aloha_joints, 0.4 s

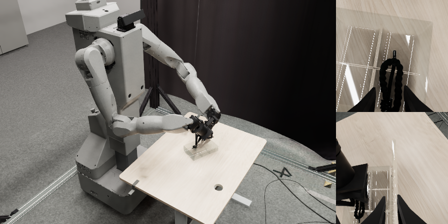R joints -21 0 16 86 42 -46 76, 635 35 176, 23 63 -74, 89 -45 -11, 14. L joints 35 36 -57 -78 -6 7 70, 546 80 38, -16 -51 -85, -95 32 -1, 34. Camera 1215 -1293 1323, -45 69 -56, 84 55 0
[0.613, 0.622, -0.993, -1.368, -0.100, 0.116, 1.224, 0.38, -0.359, -0.002, 0.272, 1.508, 0.725, -0.798, 1.333, 0.16]

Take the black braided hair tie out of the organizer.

[0.612, 0.634, -0.988, -1.393, -0.096, 0.132, 1.228, 0.00, -0.361, -0.006, 0.271, 1.506, 0.725, -0.793, 1.335, 0.00]
